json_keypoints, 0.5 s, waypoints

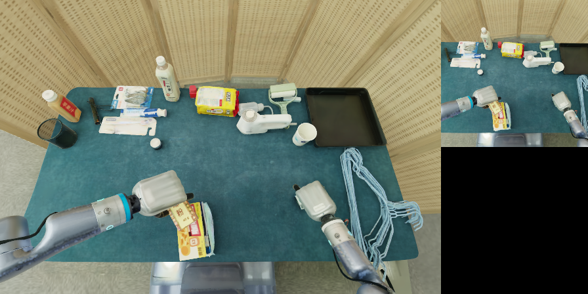R 347 -319 50, 0 0 -100, 94 33 0, 77, tips -14 80 144, -17 146 150, -25 79 87, -35 84 69, -49 88 54. L 308 103 202, -15 -14 -98, 60 -80 2, 51, tips -13 79 138, -3 122 160, 12 71 98, 28 78 86, 43 82 74. Camera 267 -13 765, 36 0 -93, 3 -100 1
{"right": {"points": [347.1, -319.3, 169.9, 300.9, -335.4, 50.1, 392.4, -303.4, 49.7], "thumb": [-14.4, 79.9, 143.7], "index": [-17.1, 146.0, 150.4], "middle": [-25.3, 78.7, 86.9], "ring": [-35.3, 83.8, 68.7], "little": [-48.8, 88.1, 54.4]}, "left": {"points": [326.6, 119.6, 319.0, 329.3, 75.0, 202.2, 287.2, 131.6, 200.9], "thumb": [-12.6, 79.5, 138.3], "index": [-3.2, 121.8, 160.1], "middle": [12.4, 70.6, 98.5], "ring": [28.3, 77.8, 85.8], "little": [42.7, 81.5, 74.0]}}

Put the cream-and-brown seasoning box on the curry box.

{"right": {"points": [347.0, -319.3, 169.7, 302.6, -334.7, 49.9, 390.4, -304.0, 49.6], "thumb": [-14.5, 79.7, 143.9], "index": [-17.0, 146.2, 150.4]}, "left": {"points": [262.6, 75.5, 267.2, 247.6, 44.5, 149.1, 236.6, 97.0, 148.9]}}
